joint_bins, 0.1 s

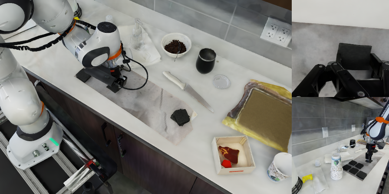R joints -12 -2 8 -162 1 159 -18, 362 -19 45, -2 1 -100, -23 97 1, 52. Camera -50 -661 1043, 39 41 -82, 72 -69 0

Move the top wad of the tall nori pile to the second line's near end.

132 129 132 125 127 132 136 34
